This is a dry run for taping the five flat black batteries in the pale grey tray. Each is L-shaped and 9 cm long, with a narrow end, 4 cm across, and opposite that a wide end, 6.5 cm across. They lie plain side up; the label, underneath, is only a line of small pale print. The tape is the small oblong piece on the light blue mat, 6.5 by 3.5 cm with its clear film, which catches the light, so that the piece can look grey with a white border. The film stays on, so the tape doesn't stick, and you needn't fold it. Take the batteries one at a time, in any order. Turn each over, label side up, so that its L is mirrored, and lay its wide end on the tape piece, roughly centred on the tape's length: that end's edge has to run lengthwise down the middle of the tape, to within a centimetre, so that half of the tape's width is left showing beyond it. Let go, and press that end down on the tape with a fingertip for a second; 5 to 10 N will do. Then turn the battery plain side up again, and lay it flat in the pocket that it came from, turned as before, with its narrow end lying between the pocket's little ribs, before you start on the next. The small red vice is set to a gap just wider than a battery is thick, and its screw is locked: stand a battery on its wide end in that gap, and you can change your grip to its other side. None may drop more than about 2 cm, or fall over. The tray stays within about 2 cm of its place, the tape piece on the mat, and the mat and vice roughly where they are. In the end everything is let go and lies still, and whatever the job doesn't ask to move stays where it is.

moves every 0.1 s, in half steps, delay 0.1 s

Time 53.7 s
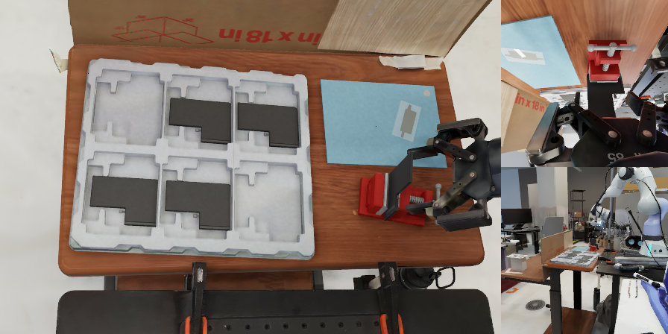C564 R587693335430571507488499401079e589556263

R496500502
hold
hold
hold
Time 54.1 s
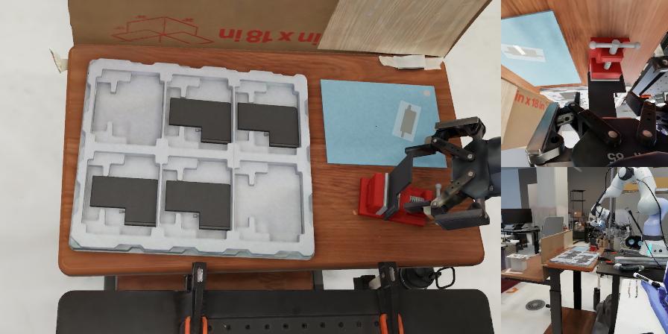C564 R586693335429570508489499401079e590556263

hold
hold
R499500502500500500460
R499500502500500500460
R499500502500500500460
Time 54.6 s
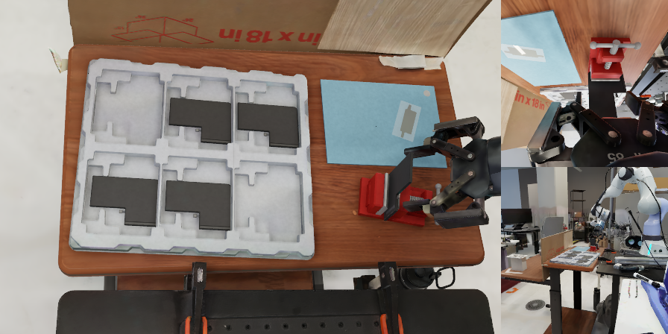C564 R586693335429570508489499401070e590556264

R499500502500500500460
R499500502500500500460
R499500502500500500460
R499500502500500500460
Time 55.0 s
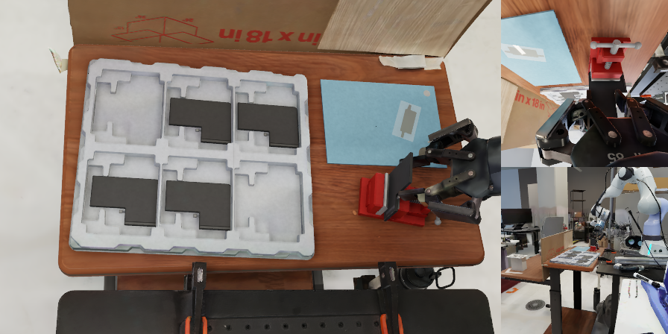C564 R586693336429570508489499401044e590556264

R499500502500500500460
R499496502500500500460
R499490502
R500478500
R500464500
R500448500
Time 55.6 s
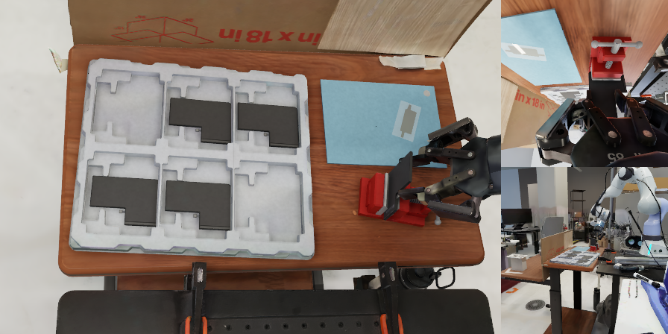C564 R586692336429570508489500401044e589556263

R500434497
R498434493498502496490
R498440490496502492490
R488456486494502475490
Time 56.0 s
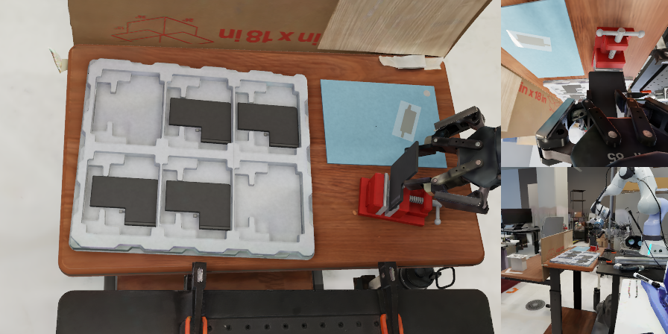C564 R586685338429570509490502401044e587553261

R476472478493502461490
R463486473491500447490
R451490468490498438490
R440490462491498434490
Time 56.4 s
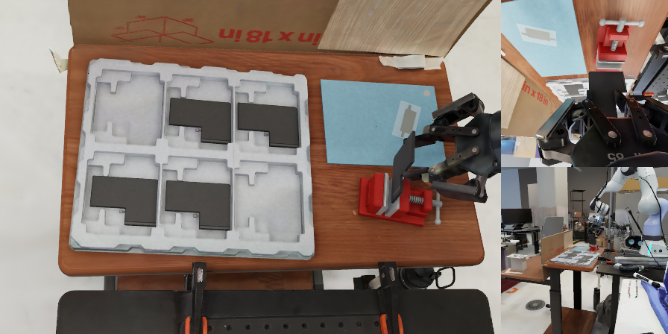C564 R583684339439579508490502401044e581549259

R436488462493498433490
R436486459494500434490
R437486460497500433490
R439486464499500435490
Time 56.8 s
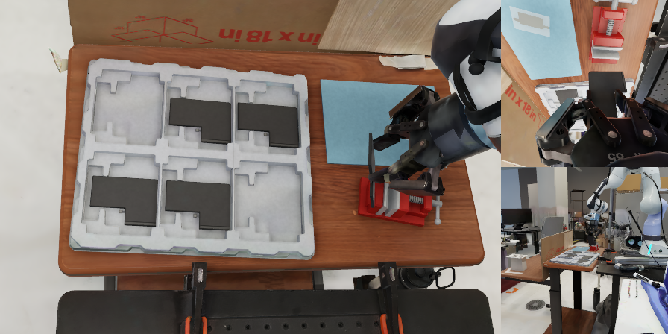C564 R572684337464593502493499400044e568542254

R439486467500500436490
R437490473502500437490
R436494477504500437490
R435506482506500441490
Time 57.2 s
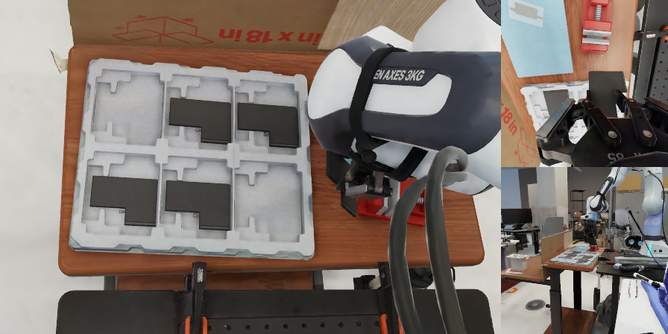C564 R562685333494600497496497400044e560539250

R432514486508500442490
R433526490507500444490
R436540490504500444490
R447548499504500444490
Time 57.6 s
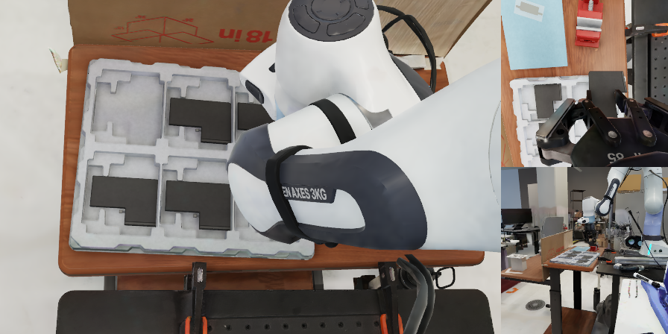C564 R551688329524597497497498400044e554540252

R454552509504500444490
R472540519504500460490
R482538522505500458490
R491532524505498455490
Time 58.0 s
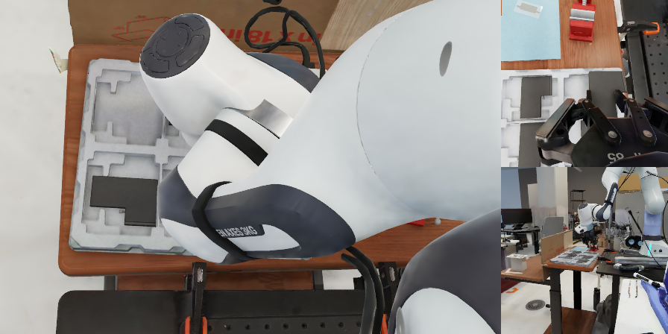C564 R543694327546589496498496400044e547545261

R498522522506498464490
R495522522506498464490
R502520522506496464490
R507512523507496472490
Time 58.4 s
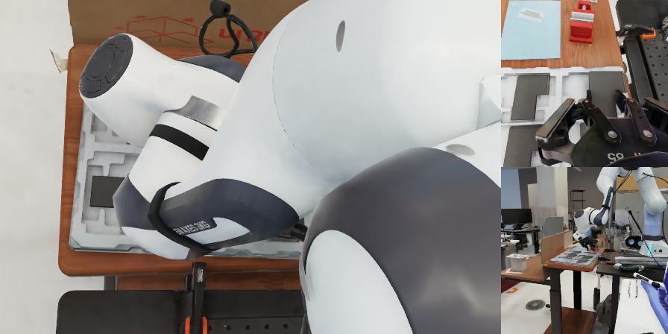C564 R542699326561579494497495400044e541551269

R504514524508496481490
R505514522509498489490
R508508522509498492490
R508508519511498493490
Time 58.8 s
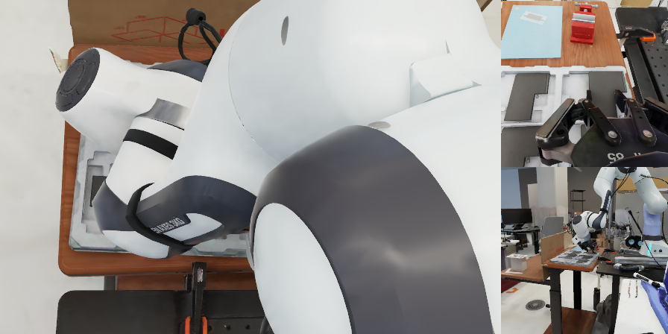C564 R541702327567574494498494400044e538556273

R506508518511498493490
R505506517509498495490
R503504515509496495490
R503502518509496495490
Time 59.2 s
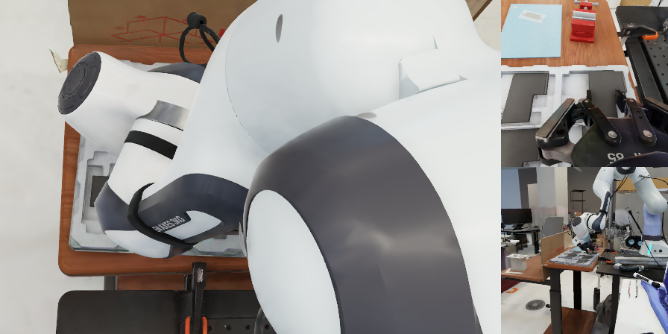C564 R542704327568573494497494400044e538557275

R502498517509496495490
R502496517509496495490
R503494515509496495490
R503494515509496495490
